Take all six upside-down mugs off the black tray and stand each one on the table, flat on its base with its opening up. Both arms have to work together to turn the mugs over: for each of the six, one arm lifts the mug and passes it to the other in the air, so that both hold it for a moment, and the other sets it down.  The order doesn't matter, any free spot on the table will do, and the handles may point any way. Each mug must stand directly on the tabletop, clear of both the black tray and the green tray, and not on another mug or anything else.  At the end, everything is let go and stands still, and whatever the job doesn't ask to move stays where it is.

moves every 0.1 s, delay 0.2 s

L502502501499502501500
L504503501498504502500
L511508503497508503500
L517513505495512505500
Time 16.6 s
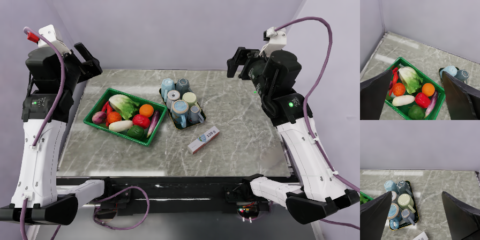C559 R556608371488509599599511511088 L422611368484521597594474521089

L525518508494516507500
L531523509493517508500
L540526511492519508500
L546525512493519508500
L536517509495514507500
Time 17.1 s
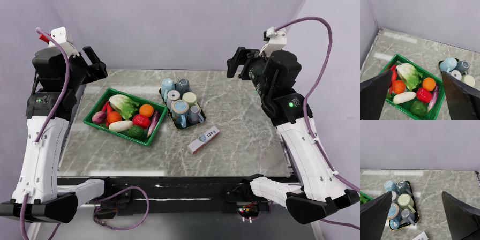C559 R556608371488509599599511511088 L429618371497527596598480509089

L535517509496513507500
L535516509496513506500
L530513508497511505500
L533516510496512506500
L536516510497513506500
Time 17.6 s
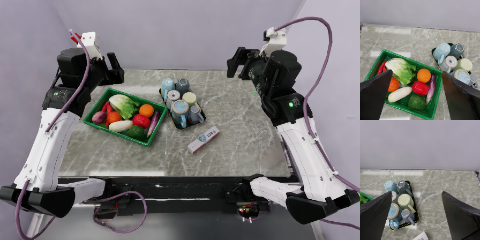C559 R556608371488509599599511511088 L443625374511535593599486493089

L532511508498512505500
L535511509498513505500
L537510511498513505500
L532505509500512505500
L537504510500513505500
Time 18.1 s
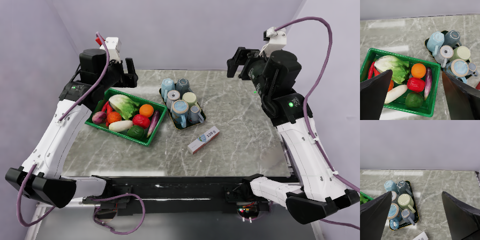C559 R556608371488509599599511511088 L454634377520543588598491482089

L538499511501514504500
L533492510503512503500
L537496510501514503500
L535498509501514503500
L532495508502512503500
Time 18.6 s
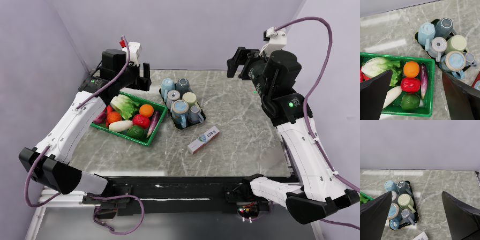C559 R556608371488509599599511511088 L465642380528550582595495470089

L530498506501513503500
L526497505501512503500
L523495505501512502500
L521494504501511502500
L519494502501511502500
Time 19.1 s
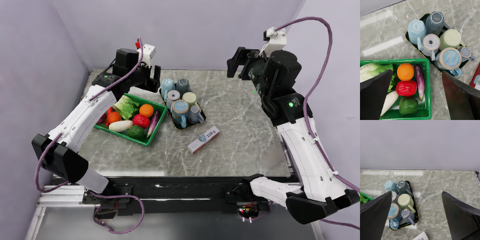C559 R556608371488509599599511511088 L474647383535555576591497459089

L517492501501510502500
L517492501501510501500
L516492501501510501500
L515492500501510501500
L514492500501509501500
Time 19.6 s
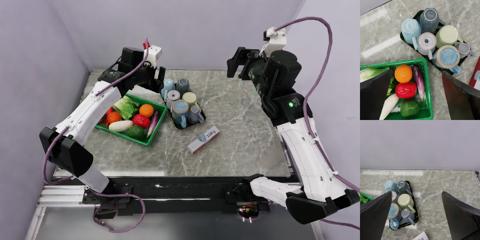C559 R556608371488509599599511511088 L478649385540558571588498452089

L514491500501509501500
L512489499501507500500
L511488499502506500500
L509488498502505500500
L509487499503505499500
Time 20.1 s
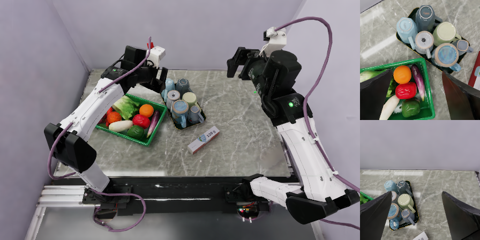C559 R556608371488509599599511511088 L480651385543561567585499447089

L509487499503504499500
L508487500503504499500
L507488500503503499500
L505492500502502499500
L502498500
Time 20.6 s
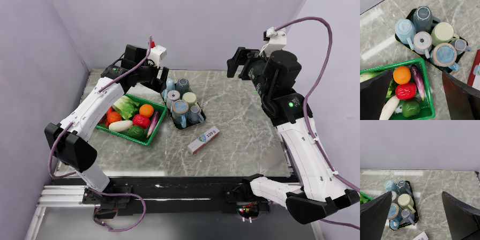C559 R556608371488509599599511511088 L482649385544560566583499445089

hold
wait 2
L500503503500499500495
L500506505500498500495
L502514512500497500500
L504521519500495500500
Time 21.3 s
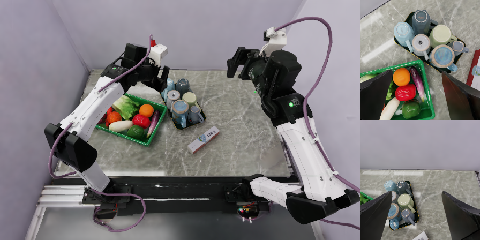C559 R556608372488509599599511511088 L483648385546559566582499443086

L505528528501493500500
L506534534501492500500
L504529530502492499500
L504527532502492499500
L504525536502492498500
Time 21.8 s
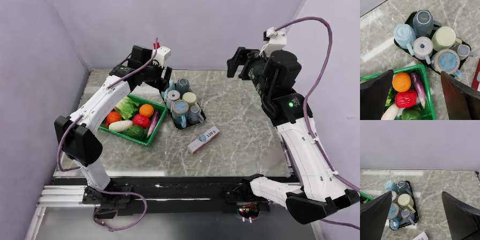C559 R556608372488509599599511511088 L485657393543561566584500445084

L504522537502492498500
L505520542502491498500
L504513545504490497500
L502504543505490497500
L501506545505490497500
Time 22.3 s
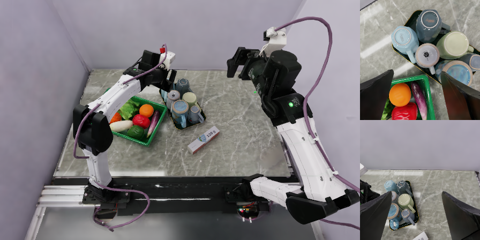C559 R556608372488509599599511511088 L489670403540564566586500448084

L500509543504489497500
L498507536504490498500
L497509531503490498500
L495506527503490498500
L495502526504490497500
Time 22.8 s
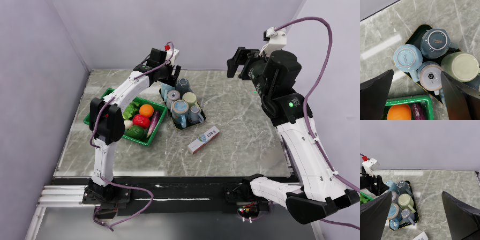C559 R556608372488509599599511511088 L493676415537563569588500452084

L494503522503490498500
L493505519503490498500
L493503517503490498500
L492500514503491498500
L491499513503491498500
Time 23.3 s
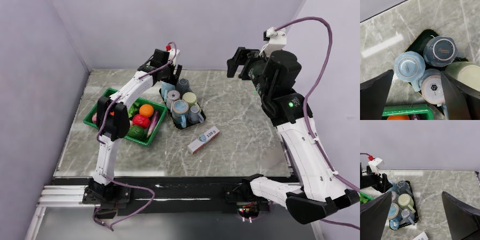C559 R556608372488509599599511511088 L494680420534562571590501457084

L492499512504491497500
L492498511504491497500
L493501510503492498500
L492505508502493498500
L492507506501493499500
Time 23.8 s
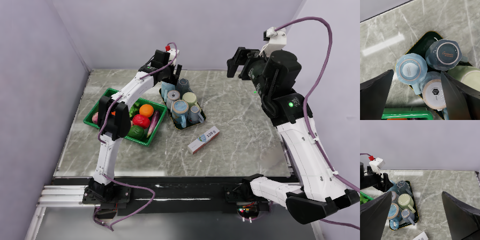C559 R556608372488509599599511511088 L493681422531561573592501460084

L493508506501494499500
L493509505501494499500
L493510504500494499500
L493511504500495499500
L493510503500495499500
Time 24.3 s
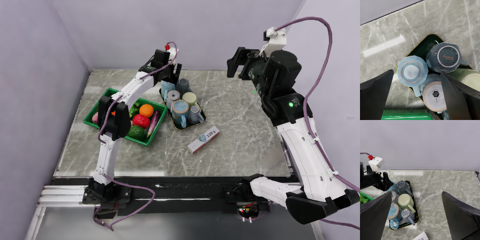C559 R556608372488509599599511511088 L493680423530559574592501462084

L493509503500495500500
L494504503500496500500
L496498503
L498498502
L499498501
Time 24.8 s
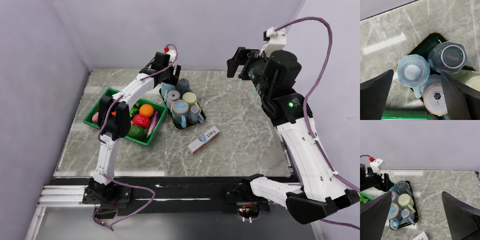C559 R556608372488509599599511511088 L492683423527560575594500466084

hold
hold
hold
R500501500499499501460 L500500500
R499502500499499502460 L499499501
R498505499497497504460 L497500502
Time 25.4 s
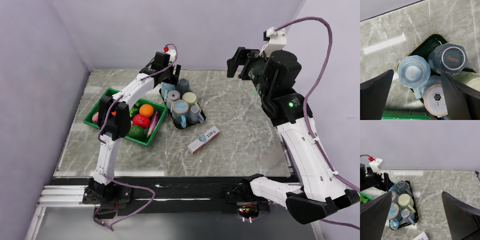C559 R556608371488509599599511511079 L492683424527559576594500466084

R497508499496496507486 L496500503
R496513499494496509490 L496502503
R494516499493495510500 L495505504
R491517498493494510500 L496513503
R490517497494494511500 L497520503
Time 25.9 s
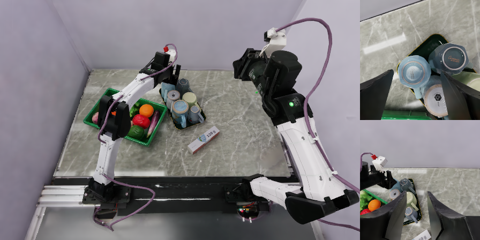C559 R555611372484512598598516514037 L492683424527560576594500467084

R490516496494494511500 L498531502
R489515496494494511500 L499538501
R490509495496495512500 L499535502
R490508495496495512500 L499530503
R490509495496495512500 L499520504
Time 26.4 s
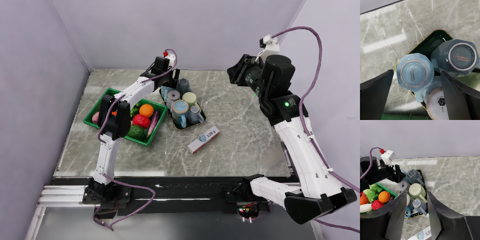C559 R552620371475520595594528519037 L491693423526561575594500467084

R491507496497495512500 L499512504
R490506496497495512500 L499506504
R490504496498495513500 L498504502
R489503497498494513500 L498505501
R490503497499494513500 L498506500
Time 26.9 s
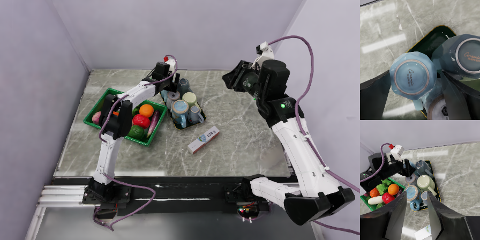C559 R549627370469526591590539520037 L491697424526559576594500467084

R490502497499495512500 L497506500499501500460
R489502497499495512500 L497506500499501500460
R489501497499495512500 L498506499499502500460
R489501498499495512500 L499506498499502501460
R490502498499495512500 L499503498499501501460
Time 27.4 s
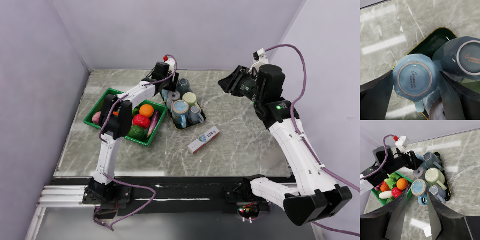C559 R545633369460529587583551522037 L491697425527558577594500467075

R489502498498494512500 L499499497
R489503498498494513500 L499493497
R489502498498494513500 L499487497
R489505498498495512500 L498479497
R489505499498495512500 L499470497
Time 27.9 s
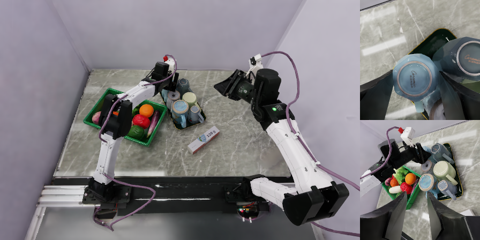C559 R542638368451529582575562522037 L491697425527558577594500467076

R489505499498495512500 L499462497
R490505500498494512500 L500453499
R490505501498494512500 L500447501
R489506501497494511500 L501442503503500499490
R489507501497494511500 L502439504505500498490
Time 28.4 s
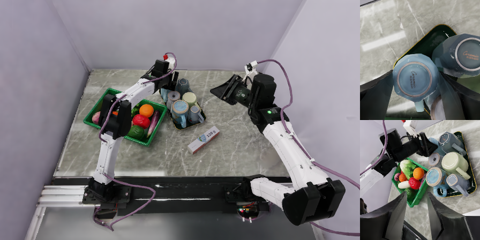C559 R539643367444528578567571522037 L490694423526563573594500466076

R489507500496494511500 L502438505506500498490
R489508500497495511500 L502440504506500498490
R489508501497495512500 L502441503505500498490
R489508501497495512500 L502441501505499495490
R489508501497494512500 L502441498504499491490
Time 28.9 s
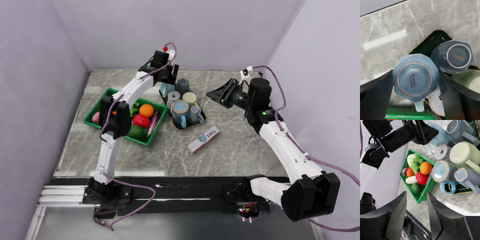C559 R535650366436527572557580520037 L490682424526564573594500466076

R489506500497494511500 L502441491503497484490
R490506500497494511500 L502439486502495476490
R490506500497494511500 L503434478502494471490
R493502500498496509500 L503431480505495475490
R496498501500497506500 L508425487509497479490
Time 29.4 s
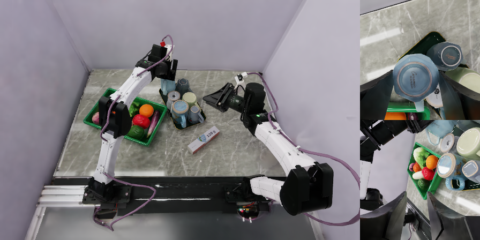C559 R532655365430525567547587518037 L489679422529566570595491469076

R498493501502499504500 L513424496513500484490
R497497501501498505500 L516424487511499479490
R497499501500498505500 L515431486510500481490
R495505500498497507500 L513426474509498475490
R496504501498497505500 L511424483512498478490
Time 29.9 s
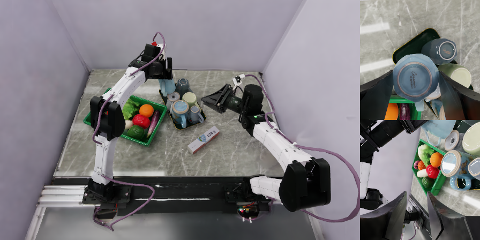C559 R530656365427522564541589517037 L487676418533565568594476477076

R497501501499498504500 L510428488513498482490
R496502501499497505500 L511424485514497478490
R494503500499496507500 L510429474512495473490
R492507499497495509500 L509433460509494467490
R494505499497496508500 L510430471511496472490
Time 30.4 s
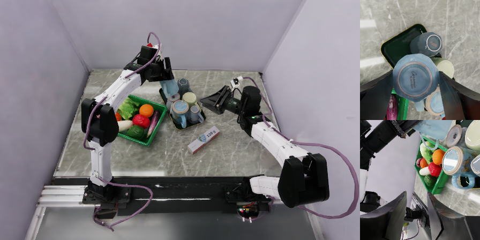C559 R529658365424520562537592515037 L488671411540561568591462481076

R496498499499497506500 L512426490515497477490
R495493499500497506500 L513430489514497475490
R493494499499496508500 L510441477511496471490
R491497499497495509500 L507446460508495466490
R490499498495494510500 L508439457509494463490
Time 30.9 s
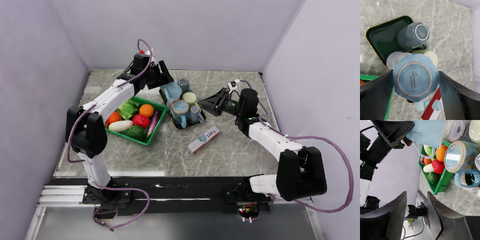C559 R527661365421518558530595512037 L489668400547554570582444488076

R492498498497495508500 L510431475513495469490
R494495498499496506500 L512428491515497476490
R493494497499496506500 L512431490515497474490
R492495497498495507500 L510441476512496470490
R490497497496494508500 L508447461509495466490
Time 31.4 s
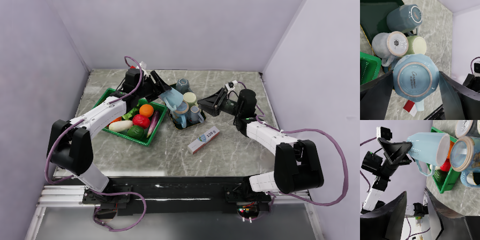C559 R526661365417514555522597508037 L488667387552545572567426498076

R489498496495494509500 L510442460509496465490
R490497495496495508500 L513435472512497468490
R490496495497495507500 L513433479513497469490
R492495495498495507500 L511437483513496471490
R492496496498495506500 L509443483511496473490
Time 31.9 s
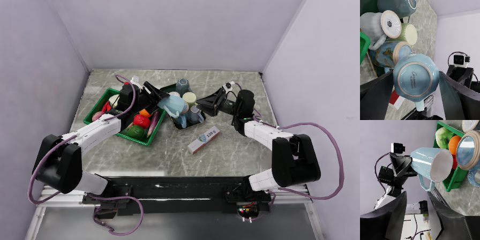C559 R524661365414510551513599503037 L487667374556534575545411506076

R493497496498495506500 L508445486511497476490
R494497496498495505500 L507444489511496476490
R494497496498495505500 L505444491512496476490
R494498496498496505500 L505446490511496476490
R494498496498496505500 L505446490511496476490
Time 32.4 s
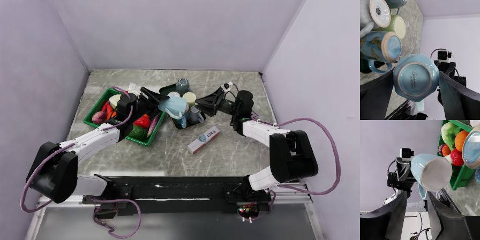C559 R522660365412506548508600501037 L488666369558526577530405510076

R494498496498496505500 L505445490511496476490
R495498496498496505500 L504445491512496476490
R495498497498496504500 L504445494512497479490
R496498497499497503500 L503445496513498483490
R496499497499498502500 L503445498513498486490
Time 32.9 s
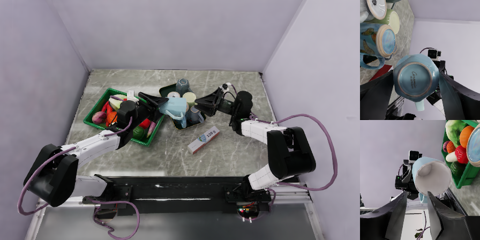C559 R522660364411503545503600499037 L489666366557519580515402513076

R497498497 L503448497513499488490
R497499497 L503450497513499489490
R497500498 L504450496513499489490
R498501499 L503453497512500490490
L502463499510500492490
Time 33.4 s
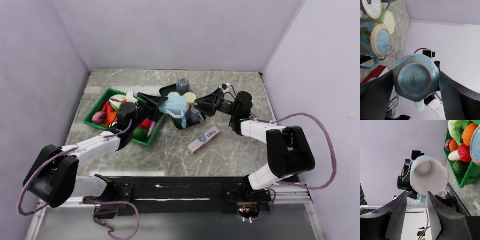C559 R521660364410502544501600498037 L489663366557515581509401512076

L501476502507499495490
L501488504504499498490
L501494504
L501497503
L501499502
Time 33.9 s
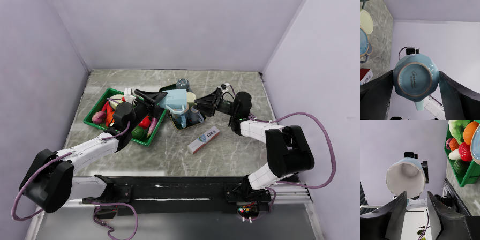C559 R521660364410501543500600498037 L489653365557502582501400502076

L501502502
L501504501
L501505501
L501505501
L501505501
L501504501
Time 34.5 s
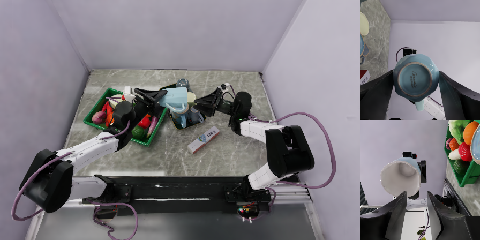C559 R521660364410501543500600498037 L490651365557501582500400501076

L500502500
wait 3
R496501500
R492502501
R480504502
R472504505
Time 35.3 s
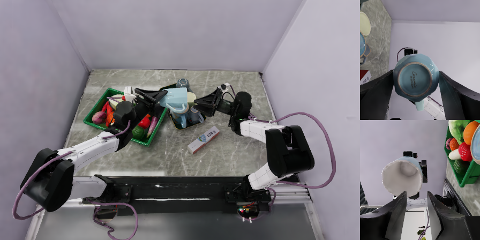C559 R520660363410502543501600497037 L490652366557501582500400502076

R466501507
R465495510503503501500
R473487513506504501500
R480484513506505502500 L500498499
R490485511506504502500 L500497499
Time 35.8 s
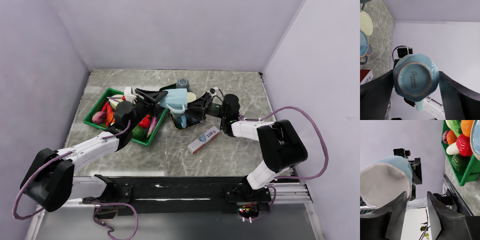C559 R509665361408505539502600492037 L490653366557503582502400502076

R496486511505504501500 L500497500
R498487510505503501463 L500497500
R498486509505503501463 L500497500
R498488508505502501475 L500496500
R499491506505502500492 L500494500501500497490
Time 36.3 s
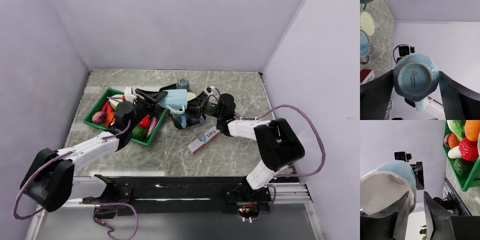C559 R506664363409504541502600493018 L490654366557504582503400503076

R499491506505502500492 L500494500501500497490
R499492505505501500492 L500495500
R499494504505501500492 L500497499
R499496503504501500492 L501499499
R500498502503501500492 L502501498
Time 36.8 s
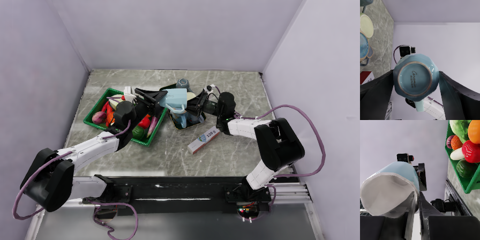C559 R505662364409503542500600495009 L489652366556502583503400500076

R500499501503501500492 L502501498498502499490
R501499501 L502501498498502499490
R503499501 L502501498498502499490
R504499501 L502501498498502499514
R506499501 L502501498498502499514
R508499501 L499501498498502499513
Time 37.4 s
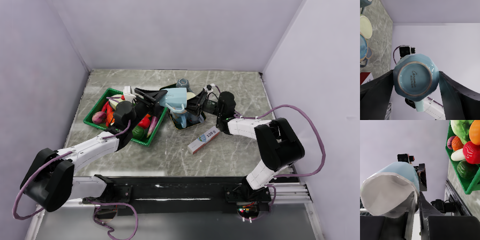C559 R505662364409502542500600495009 L489652366555501583502400500076

R510499501499500501495 L495504499
R519500499496500501495 L488505498501501504500
R527501498495500501495 L480506498502501505500
R538502495494501501495 L478506499502500506500
R546503493493502501495 L475507502502498506500
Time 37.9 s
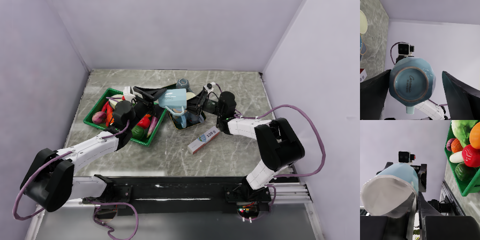C559 R506661364409500540502600504007 L489650365559501581495400504089

R548505486492501499495 L484513504502497509500
R545503479492498498495 L492520507500498512500
R542495471494495493495 L501530511498500520500
R543491465495494488495 L505533515498502527500
R533493468494493489495 L504537516498501527500
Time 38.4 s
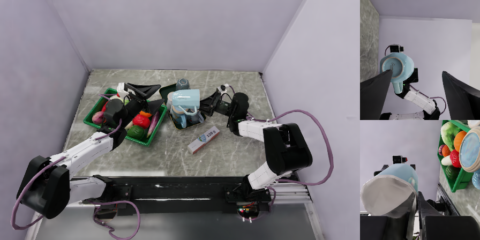C559 R521664366412505548507600501007 L485643364561493579491400498089

R534498468492493486495 L505547518496502532500
R534502470490493483495 L506555518495502535500
R531503471489494486495 L504555518494501534500
R535500467490495485495 L505554517495502535500
R535500461490494485495 L506556515495504537500
